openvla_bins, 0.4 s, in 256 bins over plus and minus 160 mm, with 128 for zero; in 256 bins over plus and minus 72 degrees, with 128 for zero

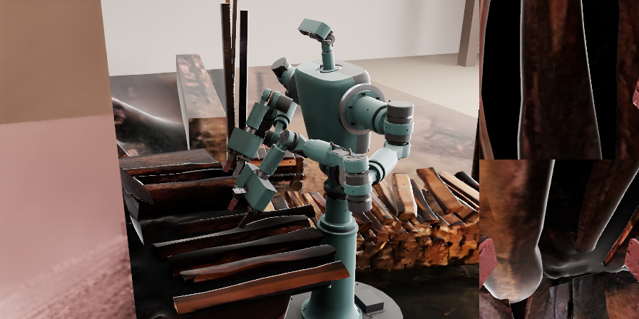R -29 39 1853, -42 91 3, 40 21 -89, 71. L -8 167 1663, -51 82 26, -35 -47 81, 86. Camera 823, 0 -94 -34

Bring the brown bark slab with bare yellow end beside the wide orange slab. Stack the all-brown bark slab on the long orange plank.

80 109 185 132 130 130 209 146 109 142 123 131 123 255
